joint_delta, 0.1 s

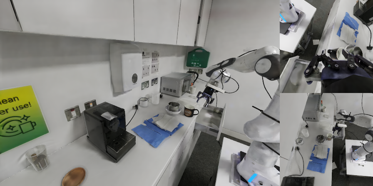R joints -55 -2 5 -124 32 97 6, 376 -240 136, 17 59 -79, 88 27 39, 71. Camera 228 786 590, 60 -72 -36, -77 -64 -1

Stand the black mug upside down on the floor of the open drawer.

R478549476515569419539499
